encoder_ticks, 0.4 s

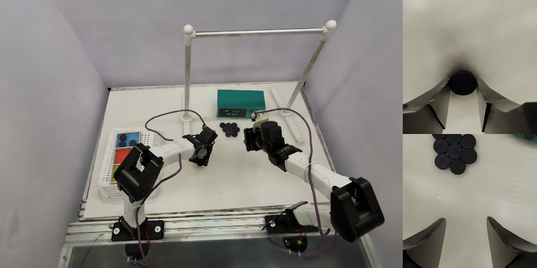R joints 22 75 39 0 4 3, 340 -179 114, 77 24 -59, 30 -96 0, 50. L joints -44 110 69 -30 -8 -22, 286 47 17, 33 -12 -93, -35 -94 0, 29. Camera -112 48 926, 52 -1 -86, -4 -100 -1
2297,2896,2494,2046,2090,2079,50,1549,3296,2830,1710,1953,1796,29

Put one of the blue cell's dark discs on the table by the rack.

2297,2896,2494,2045,2090,2079,50,1549,3290,2826,1712,1953,1797,18
